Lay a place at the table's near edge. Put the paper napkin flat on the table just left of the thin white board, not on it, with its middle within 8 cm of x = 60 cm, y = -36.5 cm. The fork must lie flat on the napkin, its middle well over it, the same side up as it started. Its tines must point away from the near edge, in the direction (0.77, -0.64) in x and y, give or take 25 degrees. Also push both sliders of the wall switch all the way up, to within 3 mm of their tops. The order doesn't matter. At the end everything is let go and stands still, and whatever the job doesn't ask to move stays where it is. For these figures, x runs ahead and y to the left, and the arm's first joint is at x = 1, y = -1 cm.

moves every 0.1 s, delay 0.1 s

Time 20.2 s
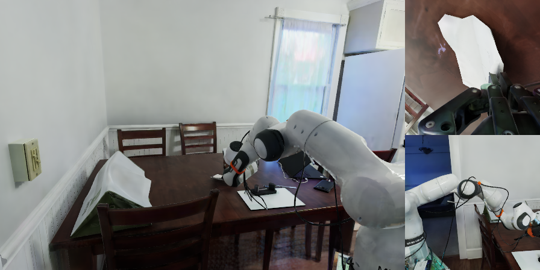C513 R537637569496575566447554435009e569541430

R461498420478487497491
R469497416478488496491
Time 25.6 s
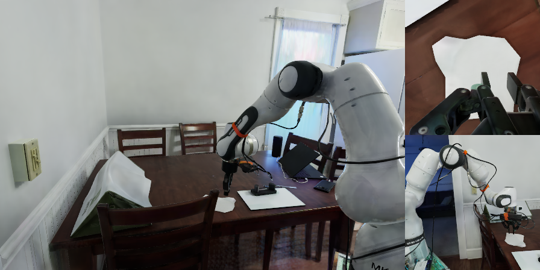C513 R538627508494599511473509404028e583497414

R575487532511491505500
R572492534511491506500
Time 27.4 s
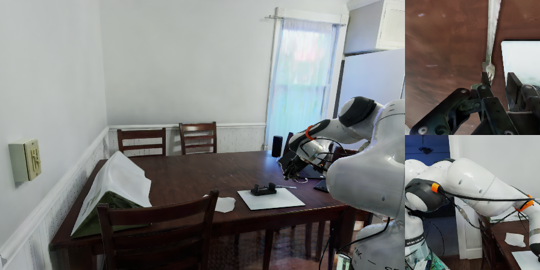C513 R622630559466583545494546411028e636528424

R496498506
R496498503
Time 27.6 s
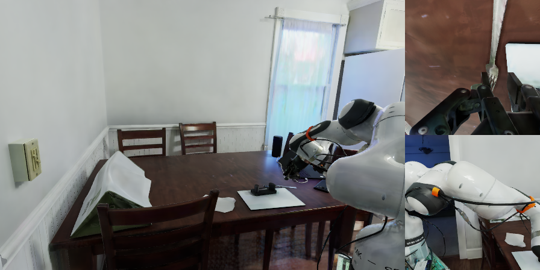C513 R623630560465582545494546412028e636530424

R497498502
R497498501
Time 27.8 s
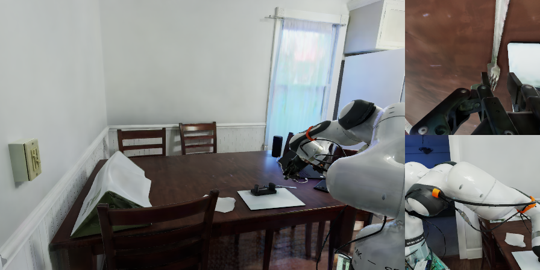C513 R623630561465582545495547412028e636531425

R497499501
R498499500
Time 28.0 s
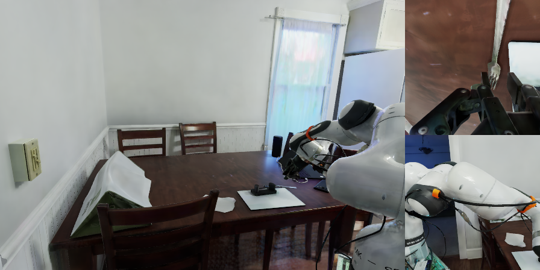C513 R622630561464582545495547412028e636531425

hold
hold
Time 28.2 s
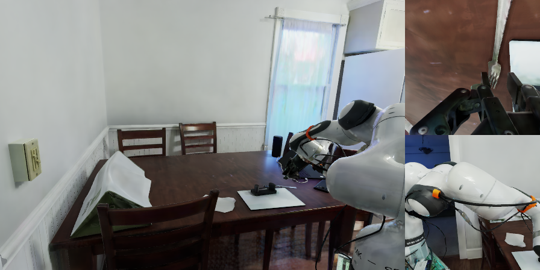C513 R622630561464582545496547412028e636531425

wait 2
R496511507
R493521514
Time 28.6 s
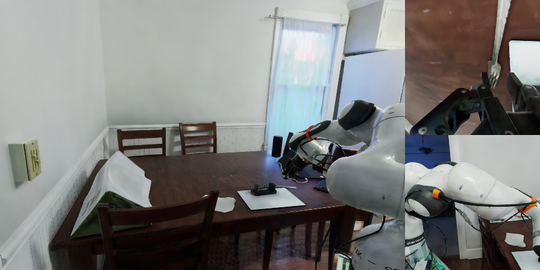C513 R622630561464582545496547412028e636531425

R489535521
R488546527
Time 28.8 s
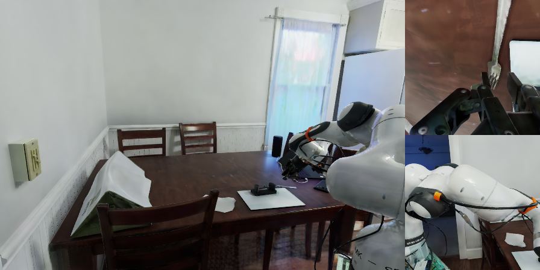C513 R620632562463582544496546411028e635534426

R492545522
R497540517
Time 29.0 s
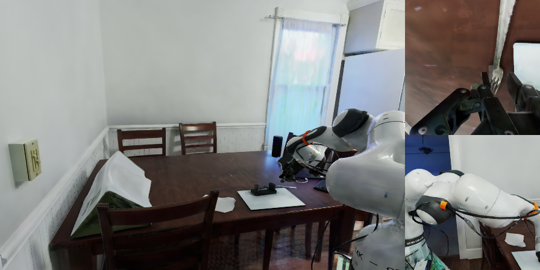C513 R618638564462581544496546411028e633540428

R502530512501500497500
R506520509501500497500
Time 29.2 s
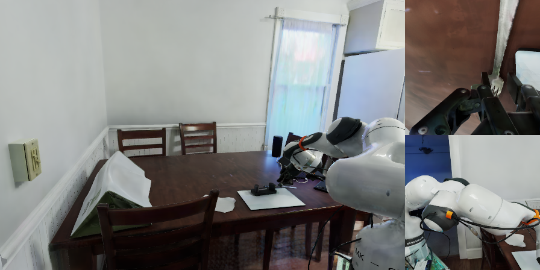C513 R616644566462581544495546411028e630546430

R506511506500500497500
R505510502499500497500
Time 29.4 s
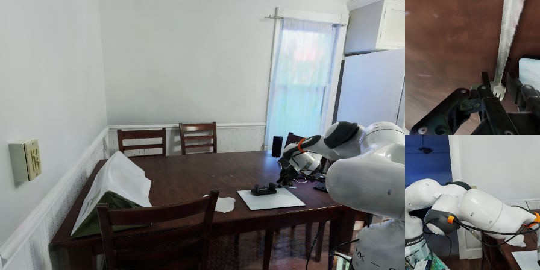C513 R617646568462581545495547412028e629550430

R503508500499500497500
R503508499499500497500
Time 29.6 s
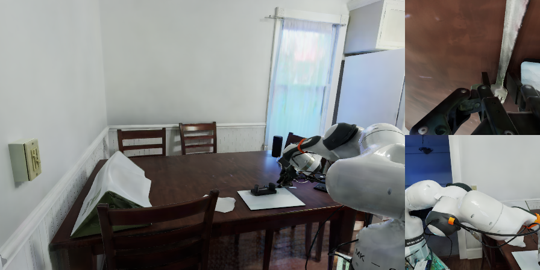C513 R617646568462580546495547412028e629551431

R502507499499500497472
R502507499499500497472
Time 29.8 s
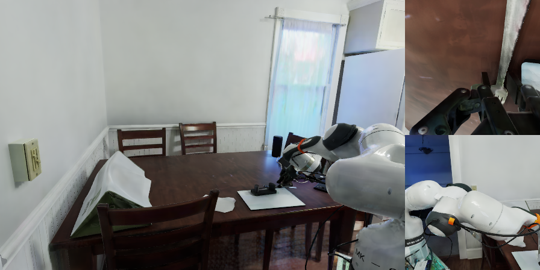C513 R617647568462580546495547412026e629551431

R502506499499500497475
R501503500500500497486
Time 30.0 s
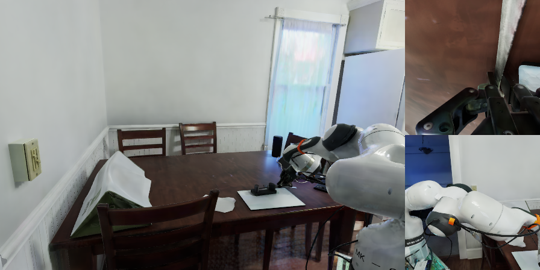C513 R618648568463581545495547412012e628551431

R501502500500500498490
R501502500500500499490
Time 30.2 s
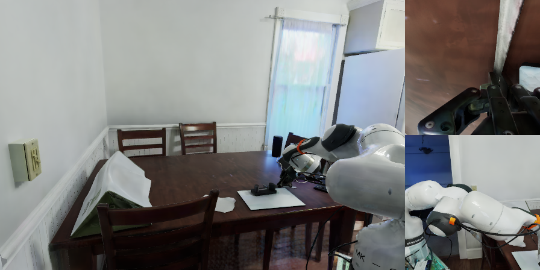C513 R618648568463581545496547412010e628551431

R501502499499501499490
R501502499
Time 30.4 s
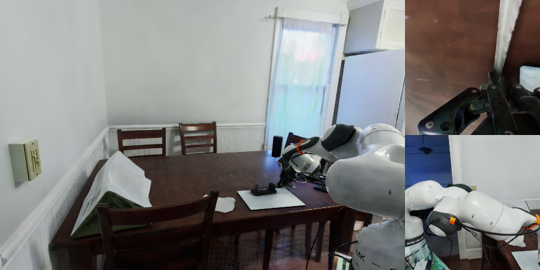C513 R618648568464582545497547412009e628551431

R501502499
R501502499
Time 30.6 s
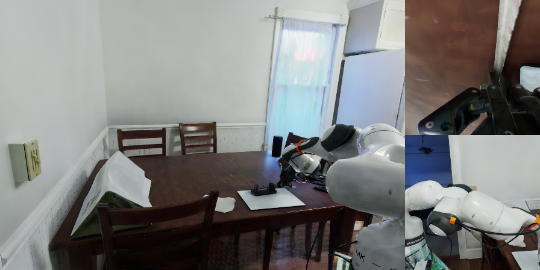C513 R618648568464582545497547412009e627552431

R501502499
R501502499
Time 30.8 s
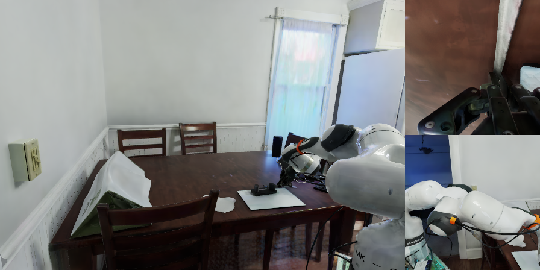C513 R618648568464582545497547412009e627552431

R501502498
R501502498
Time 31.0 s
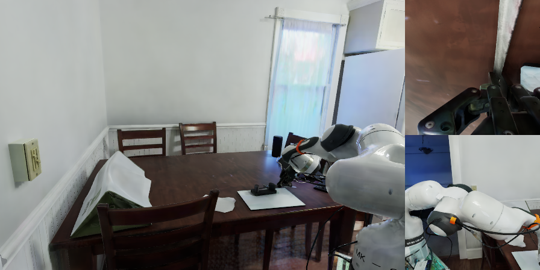C513 R618648569464582545497547412009e627552431

R501502498
R501502498
R501502498
R501502498
R501502498
R501502498
R501502498
R501502498
R501502498
R501502498
R498490497
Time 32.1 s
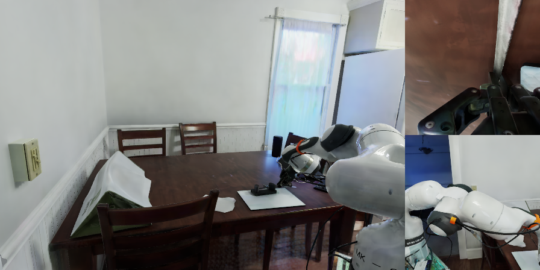C513 R618648569464582545496547412009e627552431

R496479495
R484459489499503500490
R473440484499505500490
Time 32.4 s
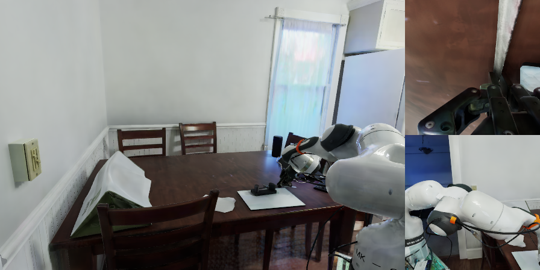C513 R617647568465582545496546411009e627550431

R454431475497510500490
R442430463495513499490
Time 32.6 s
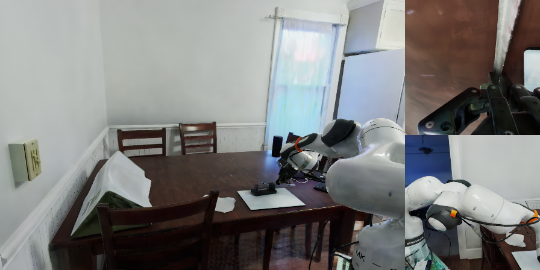C513 R614642568466582546493546412009e627544431

R432446452493519499490
R428460444491524499490
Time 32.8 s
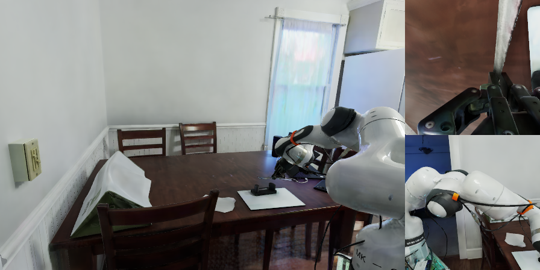C513 R605633566469583546487544411009e624533430

R427473440490529499490
R428478439489532500490
